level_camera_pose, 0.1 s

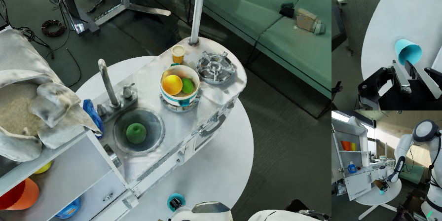R 74 1049 99, 7 96 27, -66 -16 73, 28. Camera 1177, 0 89 46, 100 0 0
R519762275507596527434484573028

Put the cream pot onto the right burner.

R518762275507596527434484573028
